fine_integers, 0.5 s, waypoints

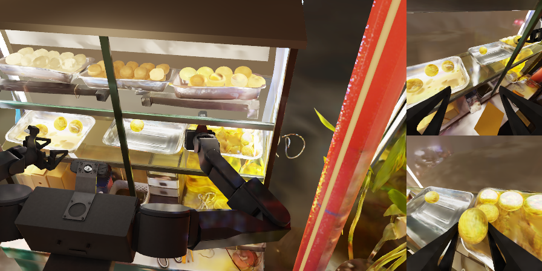R 523 -189 79, 79 39 -47, 33 -92 -21, 51. L 355 259 123, 82 -46 -35, -49 -87 0, 89. Camera -482 -360 1036, 72 10 -69, 13 -99 0
52252,-18893,7857,-24147,-2649,-13669,5072,35500,25938,12283,22915,-5969,15924,8909

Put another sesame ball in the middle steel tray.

53798,-15229,10017,-21044,-2420,-16484,4886,35504,25957,12263,22925,-5960,15922,9031
